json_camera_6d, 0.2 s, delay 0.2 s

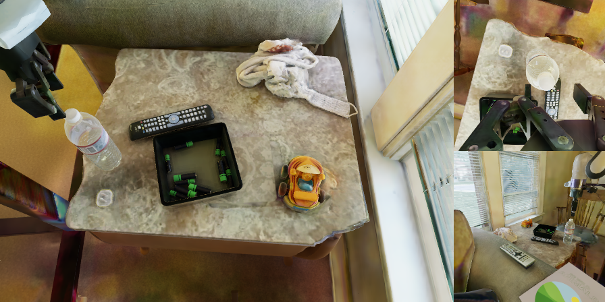R -283 -85 482, 0 45 89, -31 -85 43, 59. Camera 623, -1 -46 -89
{"arm": {"position": [-0.283, -0.085, 0.482], "rotation": [-0.951, 0.274, -0.143, -0.309, -0.850, 0.428], "gripper": 0.059}}

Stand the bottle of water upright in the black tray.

{"arm": {"position": [-0.281, -0.081, 0.487], "rotation": [-0.953, 0.270, -0.134, -0.302, -0.847, 0.438], "gripper": 0.060}}
